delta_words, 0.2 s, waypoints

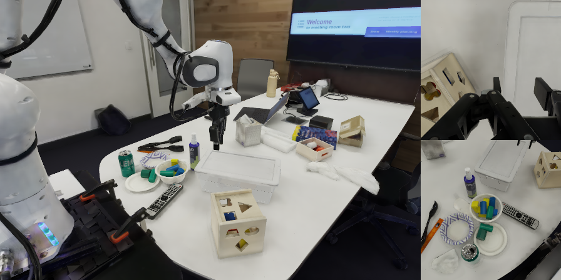R 24 384 740, -1 100 -1, 30 1 95, 45. Camera 635, 0 44 90, 100 1 0

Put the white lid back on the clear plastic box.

R right 3 away 2 tipaway 0 close 1
